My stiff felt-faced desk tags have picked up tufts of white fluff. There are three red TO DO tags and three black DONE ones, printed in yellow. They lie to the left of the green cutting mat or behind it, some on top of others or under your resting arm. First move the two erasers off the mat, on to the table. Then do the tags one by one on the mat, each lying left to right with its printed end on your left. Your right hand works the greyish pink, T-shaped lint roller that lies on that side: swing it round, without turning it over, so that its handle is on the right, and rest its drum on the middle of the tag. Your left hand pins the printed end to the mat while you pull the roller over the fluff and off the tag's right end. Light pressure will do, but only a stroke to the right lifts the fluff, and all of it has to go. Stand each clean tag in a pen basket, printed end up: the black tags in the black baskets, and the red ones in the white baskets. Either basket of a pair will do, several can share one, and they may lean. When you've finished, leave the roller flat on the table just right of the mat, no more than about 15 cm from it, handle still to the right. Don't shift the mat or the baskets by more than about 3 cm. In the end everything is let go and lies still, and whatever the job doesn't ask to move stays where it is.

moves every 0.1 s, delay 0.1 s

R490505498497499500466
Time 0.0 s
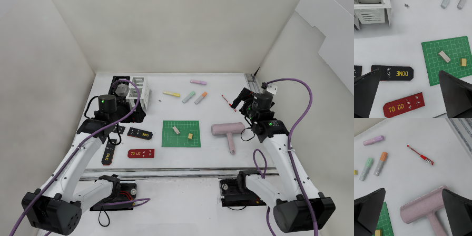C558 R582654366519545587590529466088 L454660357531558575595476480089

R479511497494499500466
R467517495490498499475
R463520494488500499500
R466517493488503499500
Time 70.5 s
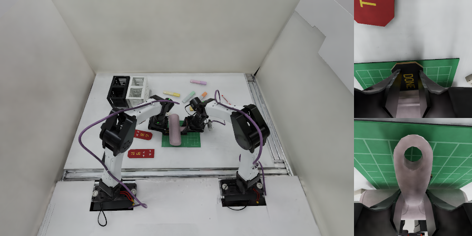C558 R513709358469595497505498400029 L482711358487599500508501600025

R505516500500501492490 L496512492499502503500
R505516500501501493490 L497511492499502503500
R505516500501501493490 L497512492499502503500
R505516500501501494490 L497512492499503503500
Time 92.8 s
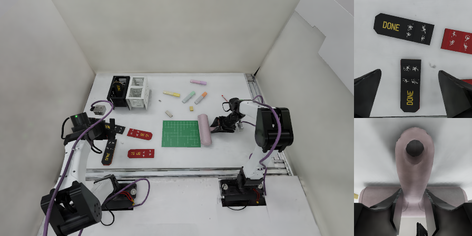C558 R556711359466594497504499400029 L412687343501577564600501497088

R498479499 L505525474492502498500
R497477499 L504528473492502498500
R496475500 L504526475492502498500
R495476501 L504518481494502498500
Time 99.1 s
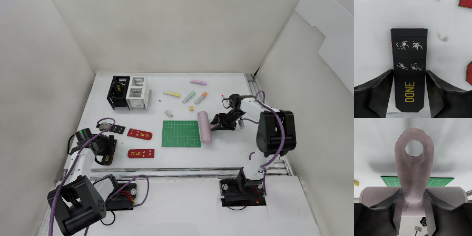C558 R554702359466594498504499400029 L412706330504585552600499493049

L545474512500521500490
L542485507499519499490
L542490508499517499490
L540492510500516500490
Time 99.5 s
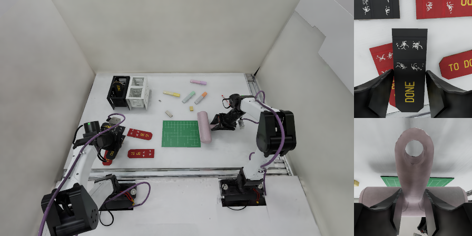C558 R554702359466594498504499400029 L423700334514585551596500473049

L537492513501515500490
L540493515501515500490
L539491518502514500490
L537490519504513499490
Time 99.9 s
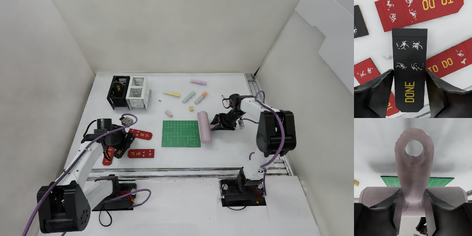C558 R554702359466594498504499400029 L437700335525587543588498453049

L541490521505514499490
L542490521505515499490
L540490522505514499490
L543489522505515498490
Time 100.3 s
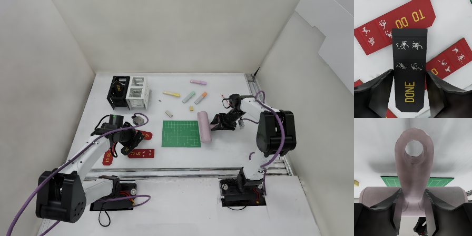C558 R554702359466594498504499400029 L448700338532587538579497439049

L544489522505516498490
L542489521505515498490
L546490521505517497490
L549490519505519497490
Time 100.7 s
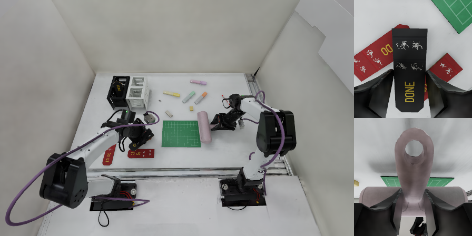C558 R554702359466594498504499400029 L459700342537587532569498428049

L547490517504518497490
L550490517504520496490
L551490516504521496490
L548490515503519496490
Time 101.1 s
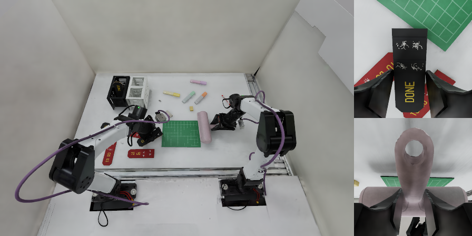C558 R554702359466594498504499400029 L471700346542587526556498417049

L550491513503521496490
L550492511502521496490
L547492509501520497490
L548496507500521497490
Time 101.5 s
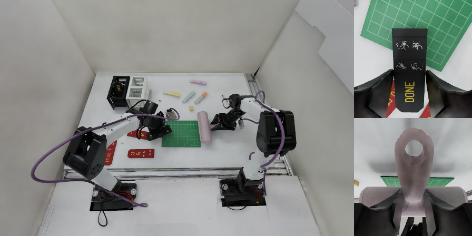C558 R554702359466594498504499400029 L484700351547586520540499408049

L549498505500522497490
L544499504500520498490
L543503502499520498490
L539504500499519498490
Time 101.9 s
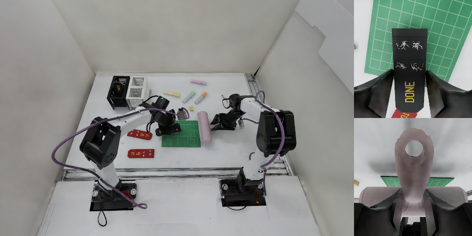C558 R554702359466594498504499400029 L495701355550586512525500403049

L534504499499516498490
L529506497499515498490
L525505496498513498490
L522503496499511497490
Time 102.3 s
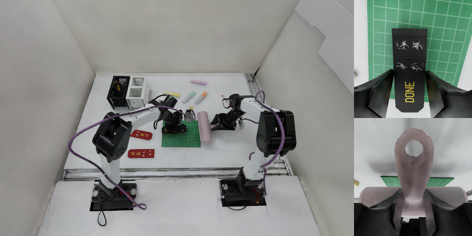C558 R554702359466594498504499400029 L503704357551586505511499401049

L517503495499508497490
L513504493499506497490
L512502494499505497490
L511504494499504497490
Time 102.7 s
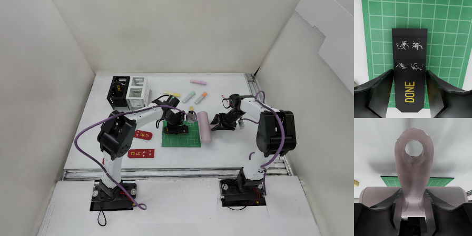C558 R554702359466594498504499400029 L506707357551586501504499400049

L511506494499504497490
L511506494499503497490
L510508494499503497490
L509507492498503497490
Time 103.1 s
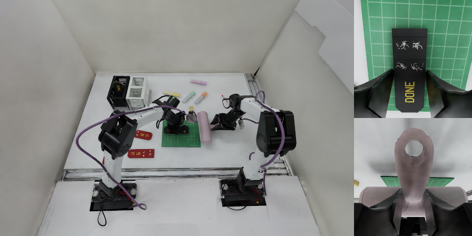C558 R554702359466594498504499400029 L506708358552586501503500400049

L509506492498503498490
L509503491498503498490
L508502492498503498490
L508501492499503498490
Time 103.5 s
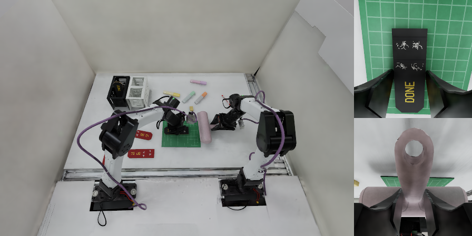C558 R554702359466594498504499400029 L506709358552586501503499400049

L508501492499503498490
L508501493499502498490
L505501494
L502501497
hold
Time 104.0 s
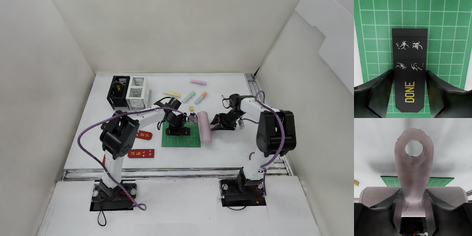C558 R554702359466594498504499400029 L509709356553585499500499400049

hold
hold
L500500500499500500520
L500499500499500500520
L500493500499500500517
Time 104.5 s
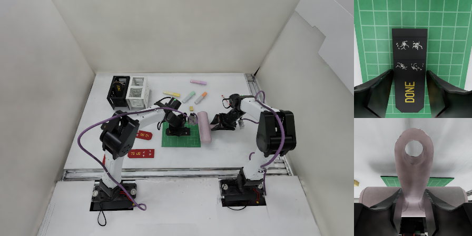C558 R554702359466594498504499400029 L509709356553585499500499400058

L499487500
L492477500500499507500
L485467501500498513500
L479468504502497520460
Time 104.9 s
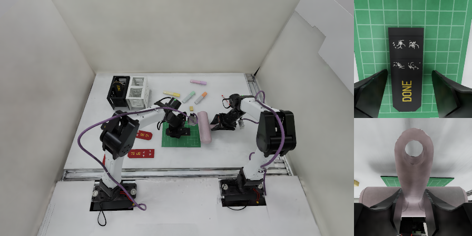C558 R554702359466594498504499400029 L508708355552585497500496400068

L472477504503496525460
L466490499501495530467
L462499497500495533494
L460502499500494535500
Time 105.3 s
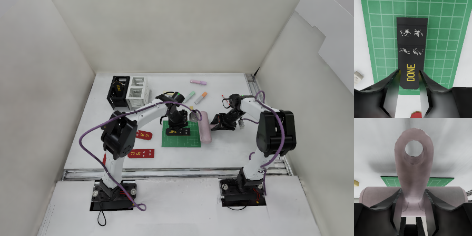C558 R554702359466594498504499400029 L505701356538593499503498400026

L458500499500494535500
L458496500501494535500
L458493500502494534500
L457492499502494535500
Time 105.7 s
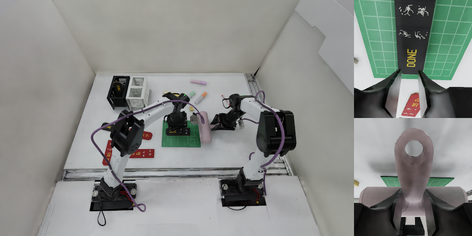C558 R554702359466594498504499400029 L498703357512599500506499400025

L457491499502494535500
L465490499503472527500
L472489499506449519500
L479488499509430512500
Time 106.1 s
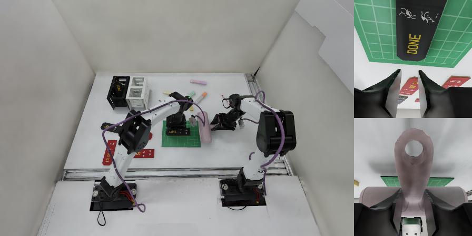C558 R554702359466594498504499400029 L492704357490600499512501401025

L483487500512420508500
L483489502513414507500
L483490502513412506500
L487491502514411506500
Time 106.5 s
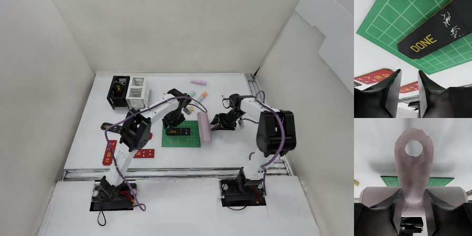C558 R554702359466594498504499400029 L491704356486599497569508428025

L489490502515411506500
R491499500 L489489502515411506500
R481499500 L490484505518411505500
R467498500 L491479510520415504500
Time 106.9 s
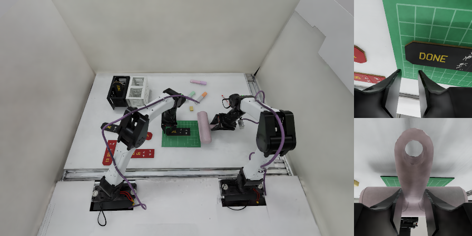C558 R553702358466594497504499400029 L489707354484598491598516511025

R459498501 L492477512521419504500
R464498503 L492479514518432504500
R463497505 L490483514517435504500
R462496508501504500490 L489485513516435505500
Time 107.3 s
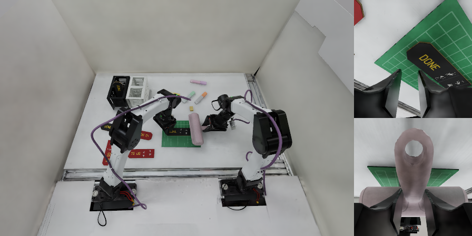C558 R541703356467594495508498400029 L489705354488599493567513573025

R463495510502503500490 L487486511515440505500
R461494512503503501490 L488488512513457505500
R466494514504504501490 L488491511511474505500
R469495514504504501490 L488494510508486505500
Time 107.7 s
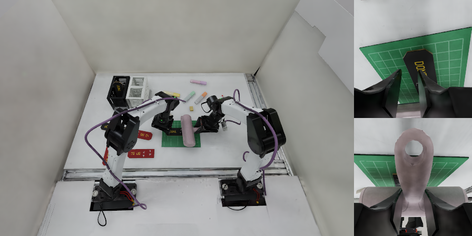C558 R530703354468594493508495400029 L489706354488599495523508597025

R478494514504504501490 L488493508507492505500
R482495515504503501490 L488493507506496505500
R485496515504503501490 L488494506505497505500
R484497514504502501490 L487495505505498506500
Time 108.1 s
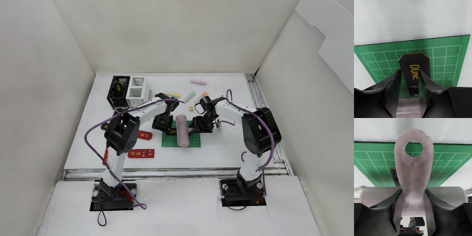C558 R523704355468594493506495400029 L489708355489599496515506599025

R484497513504501501490 L487494504505499506500
R486496512504501502490 L487495504504499506500
R487495513505501502490 L486495504504499506500
R488496513505501502490 L487495504504499506500
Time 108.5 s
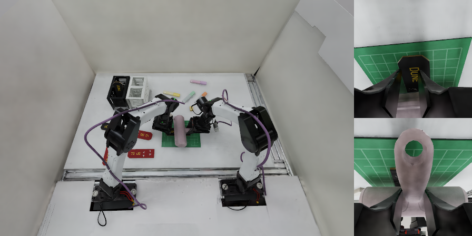C558 R520706355468595493505494400029 L489709355490599497515505599025

R487497513505501502490 L486496503504499506500
R488497512504501502490 L486495503504499506500
R490495513504501502490 L487494504504499506500
R493493513505501502490 L487492504504499506500
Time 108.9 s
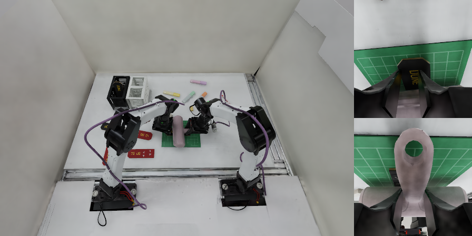C558 R518707355468595493505494400029 L489711355490599497515505599025

R494491513505501502490 L487491505504499506500
R494491512505500502490 L487491505504499506500
R495491512505500502490 L487491505504499506500
R495492510504500501490 L488491504504499506500
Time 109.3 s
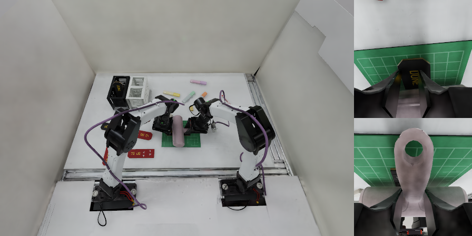C558 R517707356468595494504495400029 L489711355489599497515505599025

R496494508503500501490 L489491504503499505500
R497496504 L491492501502499504500
L494493500
L497495500
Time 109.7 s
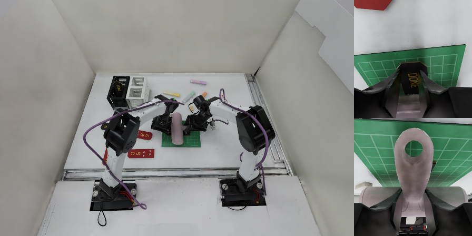C558 R516705358467594497505499400029 L486709356485599500514502599025

L500498500
hold
L502500501
L502500502
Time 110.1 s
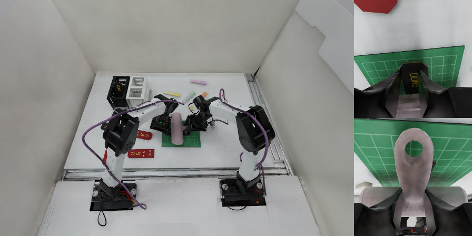C558 R516705358467594497505499400029 L485708356483599500514502599025

L502500502
L502500502
L502500501
L502501500
L502501500
L502501500
L501504501
L500507502
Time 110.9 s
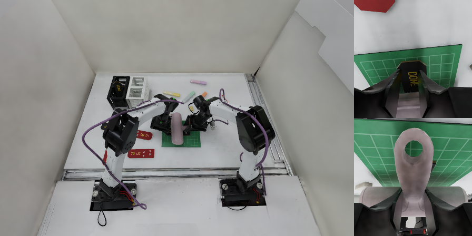C558 R516705358467594497504499400029 L486708357484599501513501599025

L499510501
L499514501
L498518499
L496523497
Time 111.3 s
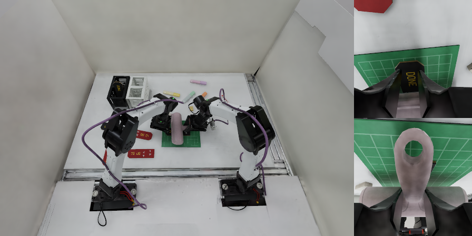C558 R516705358467594497504499400029 L486708358485599502513500599025

R502505499 L495526496
R503510498 L496525497
R503514497 L498520498
R503517497 L498518496497502501500
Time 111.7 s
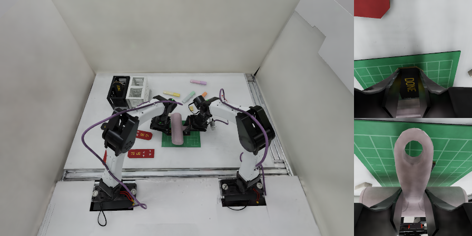C558 R516706358467594497504498400029 L485711358485599502512500599025

R502516500501500499490 L498518496497502501500
R503517502501500498490 L498518496497502501500
R504516502501500496490 L498518496498502501500
R505516502501500494490 L498518496498502501500
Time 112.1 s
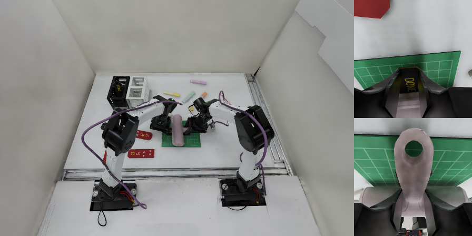C558 R517708357468595497504498400029 L485711358485599502512500599025

R507518502501500493490 L498518496498502501500
R508518501501500492490 L497518495497502502500
R511520501501500491490 L497517495497502502500
R515521501501500490490 L497517495497502502500
